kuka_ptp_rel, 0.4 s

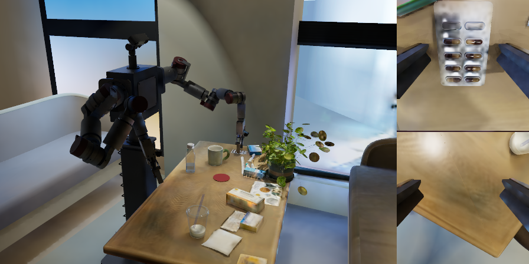R joints 135 -26 -87 -123 84 129 13, 317 -470 164, 31 0 -95, 60 -77 20, 82. L joints 26 74 -37 -56 -55 95 -48, 488 326 12, 0 -1 -100, 4 -100 1, 73. Camera 936 -1680 880, -32 88 -34, 94 34 0

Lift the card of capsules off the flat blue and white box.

L: PTP_REL {A1 0.42, A2 0.27, A3 0.24, A4 0.77, A5 0.22, A6 -0.92, A7 0.35}
L: GRIP(73.6)
